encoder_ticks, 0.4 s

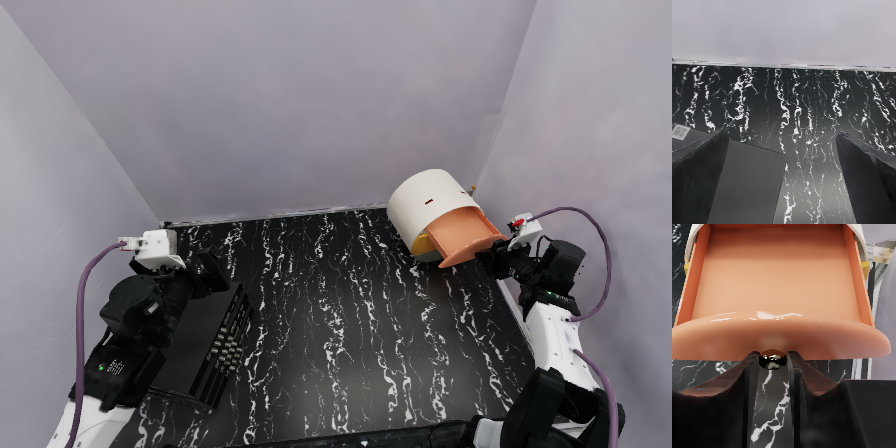R joints -33 80 54 3 -46 -15, 390 -418 217, 93 25 -28, 26 -97 -1, 22. L joints -19 57 63 -14 -15 -9, 334 230 348, 99 -6 -13, -4 -99 12, 89. Camera -48 -33 873, 65 -2 -76, -7 -100 -3
1671,2962,2664,2077,1530,1876,22,1837,2700,2763,1888,1881,1945,89

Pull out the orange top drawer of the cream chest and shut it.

1664,2934,2640,2077,1527,1877,8,1837,2700,2763,1888,1881,1945,89
